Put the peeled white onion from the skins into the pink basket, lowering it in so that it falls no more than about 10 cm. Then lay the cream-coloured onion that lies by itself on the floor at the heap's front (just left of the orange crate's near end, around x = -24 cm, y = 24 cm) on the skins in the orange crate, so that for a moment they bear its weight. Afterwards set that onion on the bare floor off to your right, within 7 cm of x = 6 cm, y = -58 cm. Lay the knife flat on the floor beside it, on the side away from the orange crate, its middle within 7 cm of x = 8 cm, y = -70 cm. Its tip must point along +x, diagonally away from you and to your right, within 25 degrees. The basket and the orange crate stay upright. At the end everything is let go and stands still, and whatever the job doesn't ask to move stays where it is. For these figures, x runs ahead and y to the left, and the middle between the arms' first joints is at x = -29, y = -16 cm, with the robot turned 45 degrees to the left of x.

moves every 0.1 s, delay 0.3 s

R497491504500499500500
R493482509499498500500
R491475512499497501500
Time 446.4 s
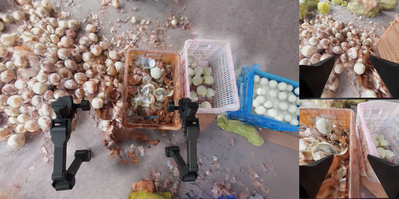C576 R580723295502564576600499498086 L423721296498563577600498504087

R490473513499497501500
R494484508
R498494503
hold
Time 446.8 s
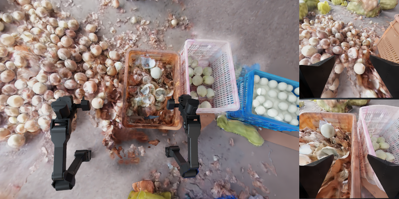C576 R577715299499566576600500501086 L423721296498563577600498504086

hold
R497501505499499500500
R488500518499497500500
R477501534498494500500
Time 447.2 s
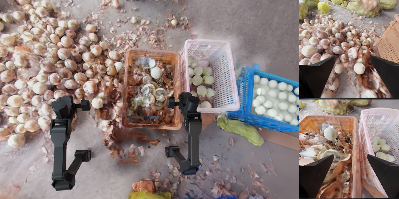C576 R576713300498566575600500502086 L423721296498563577600498504086

R465506546497492500500
R457512552496491500500
R452518552496491499500
R453522546496491499500
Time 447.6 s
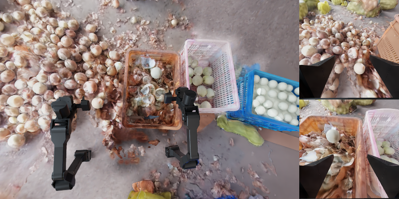C576 R568714312493568573600500509086 L423721296498563577600498504086

R461521536497493499500
R475515521498495500500
R489506508
R498501502
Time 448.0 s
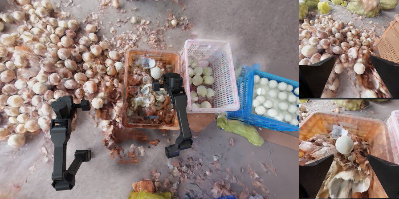C576 R551723331485572567598500521086 L423721296498563577600498504086

hold
hold
hold
hold
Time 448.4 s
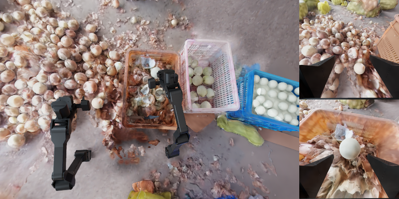C576 R548725333484573567597500523086 L423721296498563577600498504086

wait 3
R499504504
R497507508
R497509509
R498507508
R498505505
R498505505
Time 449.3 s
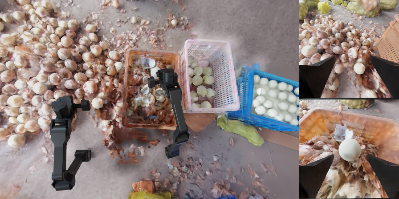C576 R547727335484573567597500523086 L423721296498563577600498504086

R498506505
R498506506
R498505505
R498505504
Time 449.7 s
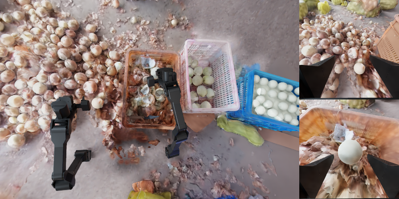C576 R547729338484573567597500523086 L423721296498563577600498504086

R499504504
R499504504
R499503504
R499503503
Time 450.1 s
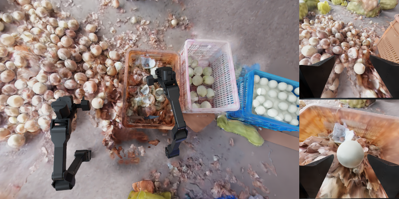C576 R546731340484573567597500523086 L423721296498563577600498504086

R499504503
R499504503
R499504503
R499503502
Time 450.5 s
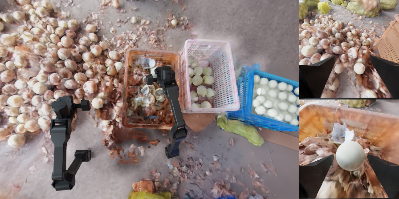C576 R546733341484573567597500523086 L423721296498563577600498504086

R499503503
R500503503
R499504503
R500504503
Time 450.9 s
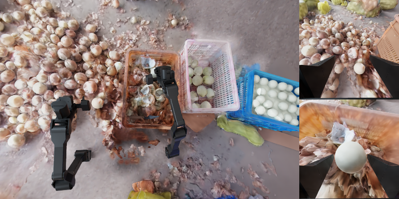C576 R546734342484573567597500523086 L423721296498563577600498504086

R499502502
hold
hold
hold
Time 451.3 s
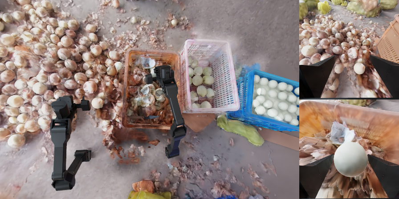C576 R545735343484573567597500523086 L423721296498563577600498504086

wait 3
R500500500501500500460
R500500500501501500460
R500501500500500500460
R500501500499500499460
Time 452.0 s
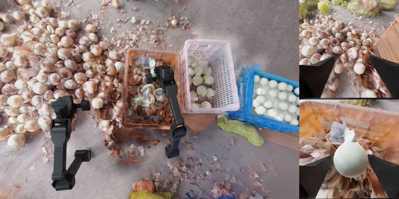C576 R545735343484573567597501523074 L423721296498563577600498504086

R500500500500500500460
R500501500500500500460
R502485500503500501490
R503470501506501501490
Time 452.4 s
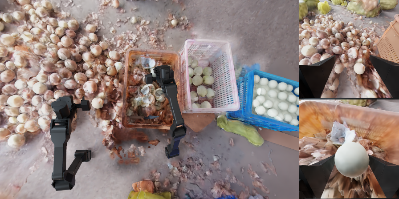C576 R545735343484573567597500523072 L423721296498563577600498504086

R514455500511502501490
R522448499514502500490
R529450498514503500490
R531451498514504499490
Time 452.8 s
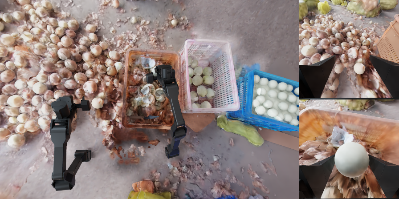C576 R547726344484568572598500522072 L423721296498563577600498504086

R529456497513503499490
R527459497512503498490
R515475498507502499490
R505490498
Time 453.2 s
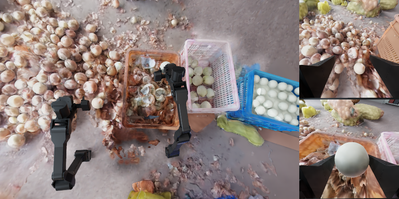C576 R559708343489553584598494517072 L423721296498563577600498504086

R499499499
hold
R500498500
R500497499
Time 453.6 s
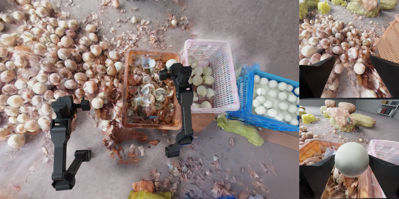C576 R563702343491548587599492515072 L423721296498563577600498504086

hold
hold
hold
hold
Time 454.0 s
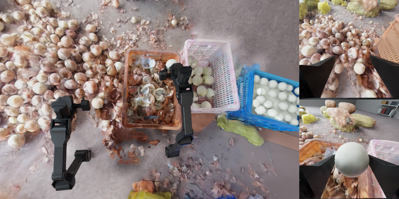C576 R563701343491548587599492515072 L423721296498563577600498504086

hold
R510500499500501499490
R540501495498505495490
R578502487495511489490
R608503475492515485490
R620503459489517484490
R620503443487517485490
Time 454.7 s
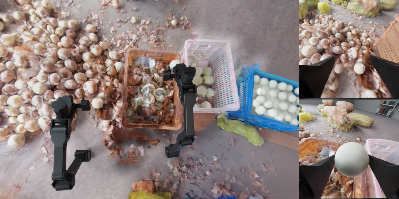C576 R578702340500551586599486509072 L423721296498563577600498504086

R607503434486516487490
R588503433486514490490
R562501442488511493490
R536501462492507496490
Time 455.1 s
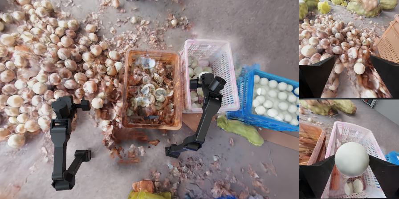C576 R625702317530562573594466490072 L423721296498563577600498504086

R514500484497503498490
R502500497
hold
hold
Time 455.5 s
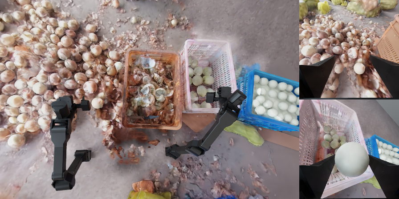C576 R642703300541568561590459485072 L423721296498563577600498504086

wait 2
R503510503498500501490
R507534511492500505490
R511567518483500511490
R512595519476500515490
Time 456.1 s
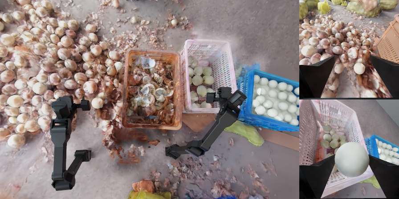C576 R642703301541568561590459485072 L423721296498563577600498504086

R508609513473500517490
R503610506473500518490
R498601498474500516490
R495579493479500513490
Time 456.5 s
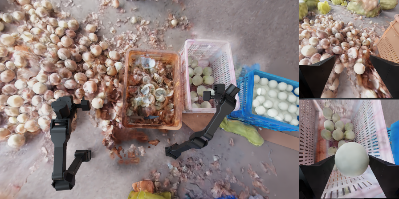C576 R646737307526589538596474495072 L423721296498563577600498504086

R497549493487500508490
R498519497495500503490
R500503499
hold
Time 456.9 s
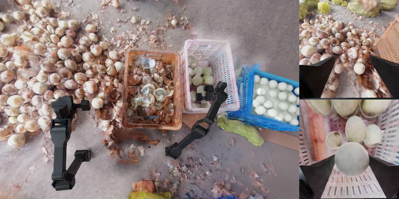C576 R644770305507599511600493499072 L423721296498563577600498504086

hold
hold
hold
hold
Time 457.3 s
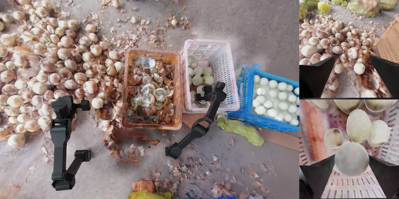C576 R644770305507599511600493499072 L423721296498563577600498504086

R500500500500500501515
R500500500500500500515
R499500500500499500514
hold
R500485500503500499500
R501468501506500496500
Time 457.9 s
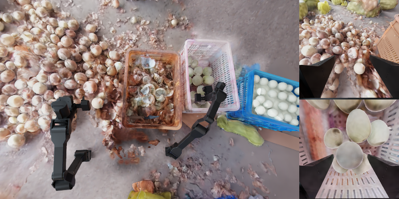C576 R644770305507599511600493499086 L423721296498563577600498504086

R498452505511499493500
R496446508514499492500
R492447514516498492500
R489450518517498492500
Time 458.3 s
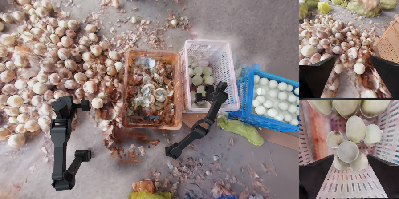C576 R645759305512598518599488499085 L423721296498563577600498504086

R487452520518497492500
R487453519518497492500
R487453519518497492500
R485452519518497493500
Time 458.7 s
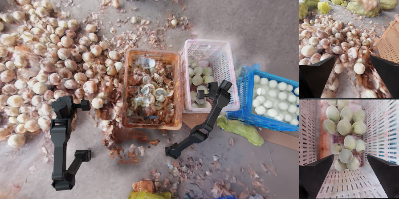C576 R641739312523589540597476498085 L423721296498563577600498504086

R485451519518498493500
R485451518518497493500
R486455516517497494500
R487458515516498494500
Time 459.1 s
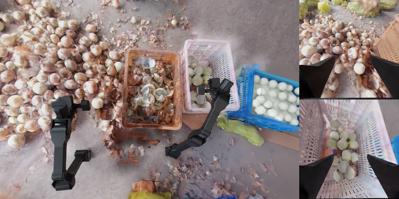C576 R636720320530573561594466494085 L423721296498563577600498504086

R493475508510499496500
R497491503503499499500
hold
hold
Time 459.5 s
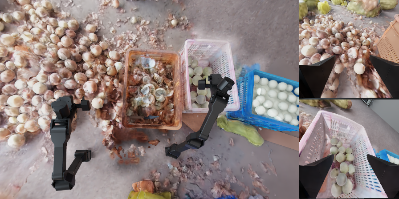C576 R631704327533556576591460489085 L423721296498563577600498504086

hold
hold
L502506502497501501500
L507521507491504502500
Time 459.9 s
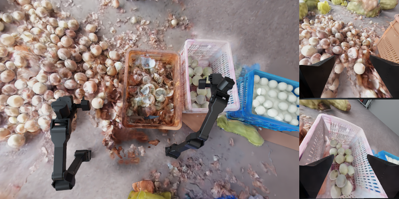C576 R632705326533557575591461489085 L423721296498563577600498504086

L513541513482509504500
L519558514474513507500
L523569511469516508500
L526573505468519508500
L524570499469519507500
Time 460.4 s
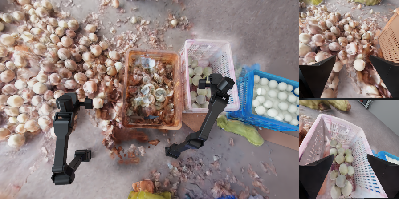C576 R632705326533557575591461489085 L428735300502579561600503493086

L521562494472517506500
L516548492478513504500
L510528493486508502500
L504511497494503501500
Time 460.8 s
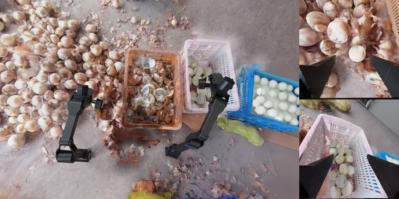C576 R632705326533557575591461490085 L438763299503597522594504466086

hold
hold
hold
hold
